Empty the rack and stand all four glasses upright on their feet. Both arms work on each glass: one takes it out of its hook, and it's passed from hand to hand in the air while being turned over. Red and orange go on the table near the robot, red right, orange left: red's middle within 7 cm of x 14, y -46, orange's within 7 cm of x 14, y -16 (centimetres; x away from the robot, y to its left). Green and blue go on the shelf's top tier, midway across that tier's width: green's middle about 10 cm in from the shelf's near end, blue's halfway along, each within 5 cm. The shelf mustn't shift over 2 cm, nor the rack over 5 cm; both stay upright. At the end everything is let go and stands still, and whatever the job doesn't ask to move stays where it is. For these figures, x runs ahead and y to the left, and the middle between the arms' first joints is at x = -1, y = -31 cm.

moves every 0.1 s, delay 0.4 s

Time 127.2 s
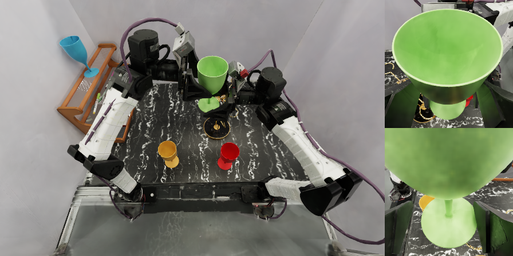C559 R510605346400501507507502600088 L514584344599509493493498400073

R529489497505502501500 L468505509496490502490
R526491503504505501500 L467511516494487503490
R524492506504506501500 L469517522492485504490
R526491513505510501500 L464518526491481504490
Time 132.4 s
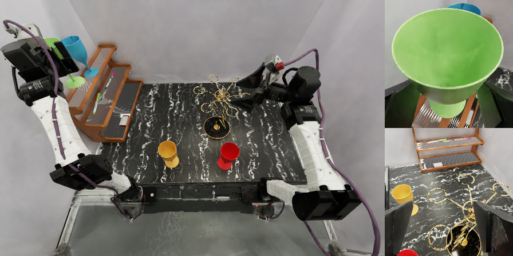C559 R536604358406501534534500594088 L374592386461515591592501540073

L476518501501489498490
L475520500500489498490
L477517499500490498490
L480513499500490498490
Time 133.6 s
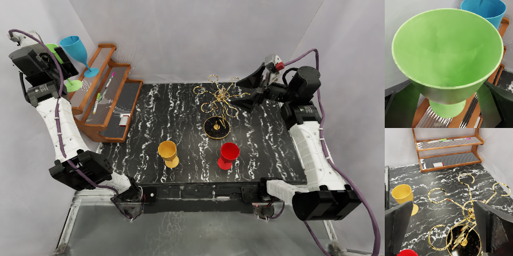C559 R536604358406501534534500594088 L368598387453515587588501548073

L499504503
L501503502
L502501501
L503499500
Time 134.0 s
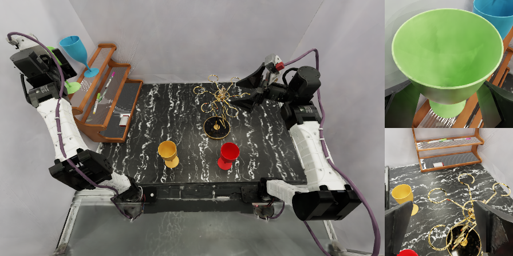C559 R536604358406501534534500594088 L365599386449515584585499552073

L502499500
L502499500
L502499500
L502499500
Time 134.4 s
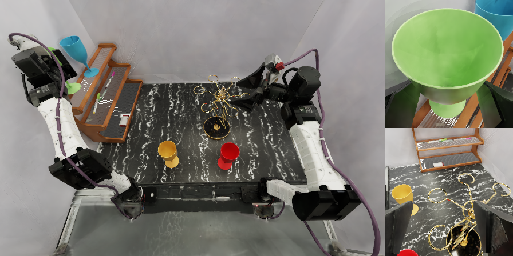C559 R536604358406501534534500594088 L364601386449517584585499552073

hold
L502499499
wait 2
L502503498
L504507497500500499490
L505513496
L506513494502500499490
L506507494504500500490
L505500495505500501490
L504495497506500502490
L503498498505500501490
L502498498504500501490
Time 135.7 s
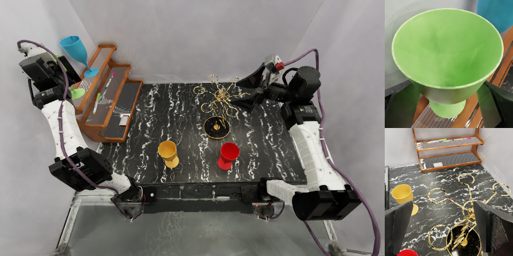C559 R536604358406501534534500594088 L365609386449522583585499552073

L502498499
L502498499501500500516
L503498499501500500516
L503498499501500500515
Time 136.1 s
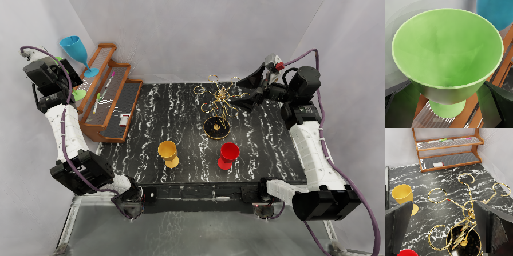C559 R536604358406501534534500594088 L365609385449517584585498553073

L502498498
L501498498
L501498498
L502498499
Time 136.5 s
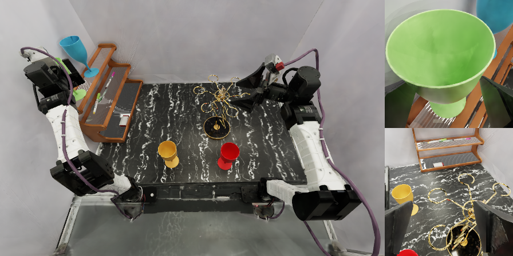C559 R536604358406501534534500594088 L365609385448517584585498553088

hold
hold
L500500499
L501500497
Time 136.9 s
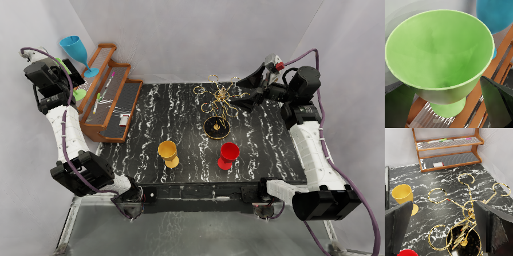C559 R536604358406501534534500594088 L365609385448516584585498553088

L504500493
L507499489
L511496483
L513495478
L517495472
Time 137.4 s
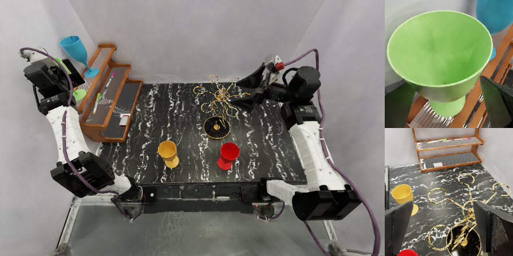C559 R536604358406501534534500594088 L366609384448516584585498553088

L519499470497500498500
L518502472496500497500
L514506476495500497500
L511511481494500496500
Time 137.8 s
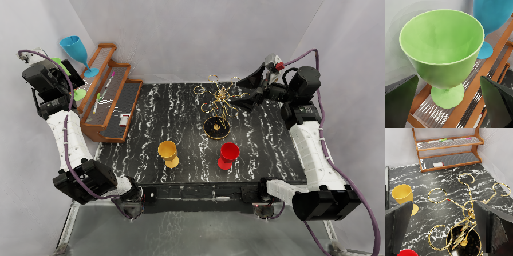C559 R536604358406501534534500594088 L369605378448512585585498553088

L508514486494500496500
L507515489494501496500
L505514491494501497500
L505512492495501497500
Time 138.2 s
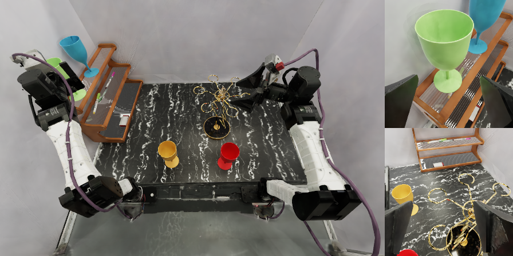C559 R536604358406501534534500594088 L375600370448510585585497553088

L505511493495501497500
L504511493495501497500
L504511493495501497500
L503511496495501497500
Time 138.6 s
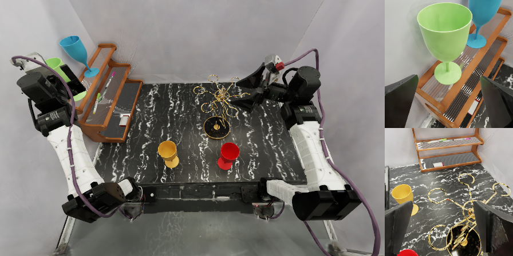C559 R536604358406501534534500594088 L377600366448511585585497553088

L501511498496501497500
L500511499496501498500
L500511500496501498500
L499511500496500498500
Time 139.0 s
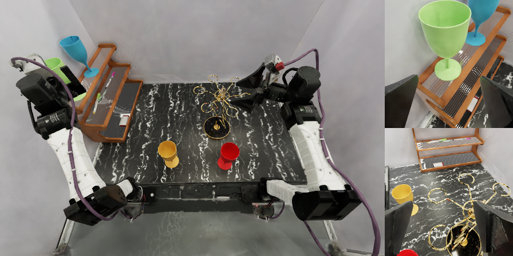C559 R536604358406501534534500594088 L378600364448512585585497552088

L499510500496500498500
L499509501496500498500
L499508501497500498500
L499505501
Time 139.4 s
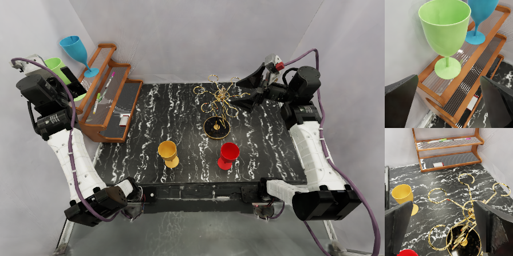C559 R536604358406501534534500594088 L379601364448513585585497552088

L498503502
L498501502
L499499501
L500497501
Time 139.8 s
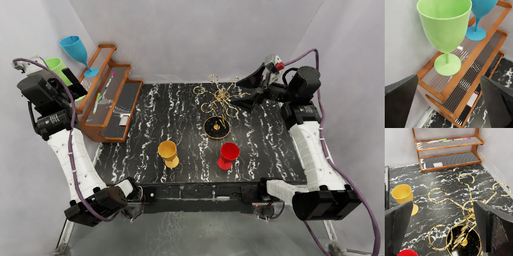C559 R536604358406501534534500594088 L379602363449516584585497552088

L500496500
L500496500
L500496500
L500496500
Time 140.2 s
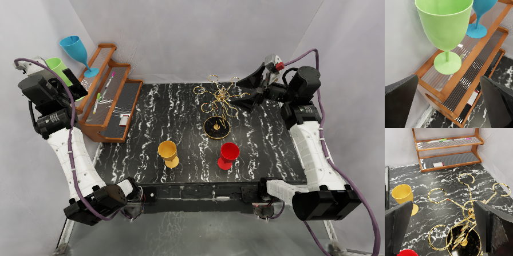C559 R536604358406501534534500594088 L378604364449517584585497552088

L500496500
L500496500
L500496500
L500496500
L500496500
L500497500
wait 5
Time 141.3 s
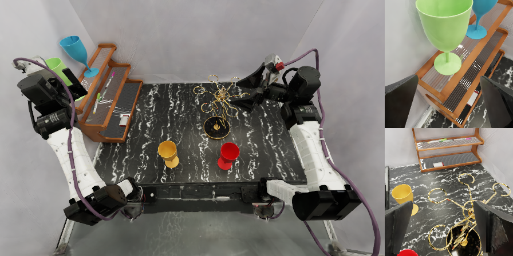C559 R536604358406501534534500594088 L378603364449517584585497552088

hold
hold
hold
hold
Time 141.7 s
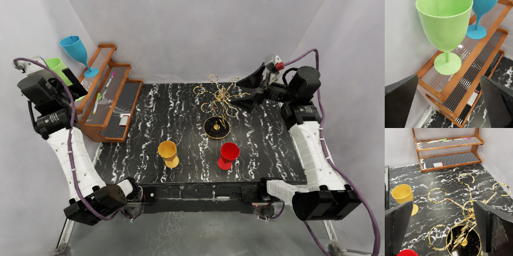C559 R536604358406501534534500594088 L378603364449517584585497552088

done
